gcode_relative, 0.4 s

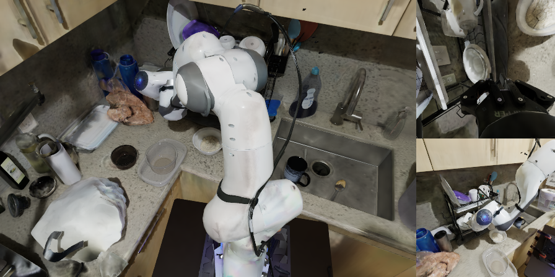R 601 324 162, 61 -26 -75, -68 31 -66, 26. Camera -328 55 997, 65 11 -75, 16 -99 -1

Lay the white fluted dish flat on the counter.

G91 G1 X22.8 Y-5.0 Z-2.7 A-1.0 B-1.7 C0.0 S25.7
